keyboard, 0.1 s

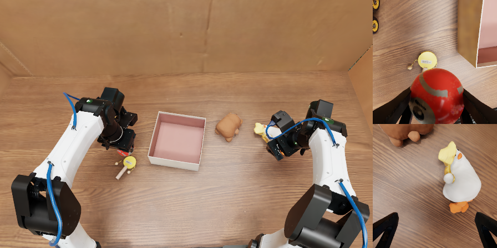R 325 762 305, -13 96 26, 84 -3 55, 93. L -209 759 288, 10 99 -3, 95 -11 -28, 48. Camera 903, 0 90 44, 100 0 0

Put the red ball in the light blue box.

R> d5 f7 w6 k1 q1 L> d26 r4 w2 k1 e3 l3 x5
